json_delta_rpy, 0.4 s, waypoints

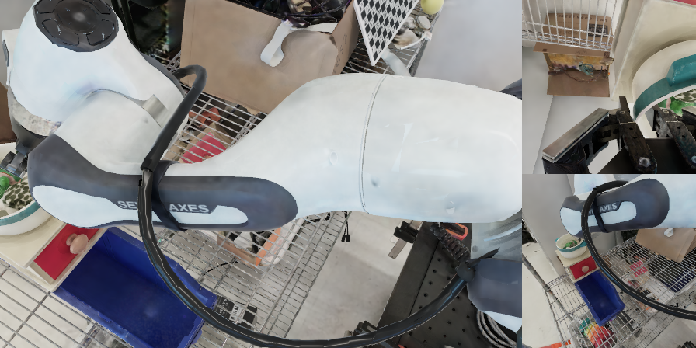R 890 256 290, 53 13 -84, -25 97 0, 25. Camera 393 402 847, 29 -45 -84, -84 -54 0

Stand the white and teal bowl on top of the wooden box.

{"arm": {"position": {"x": -15.2, "y": -3.9, "z": 24.3}, "rotation": {"roll": -0.4, "pitch": 0.3, "yaw": 0.0}, "grip": 0.34}}
